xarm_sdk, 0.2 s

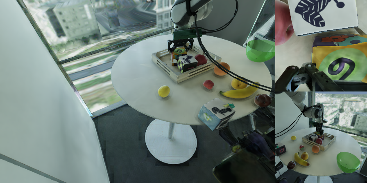R 744 21 55, 0 0 -100, 44 90 0, 72. Camera 156 509 496, 68 -22 -70, -41 -91 -12
arm.set_servo_cartesian([744.5, 21.2, 54.8, -179.8, -0.1, 153.6])
arm.set_gripper_position(695)

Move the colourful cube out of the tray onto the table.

arm.set_servo_cartesian([746.0, 22.6, 55.7, -179.8, 0.0, 153.5])
arm.set_gripper_position(310)
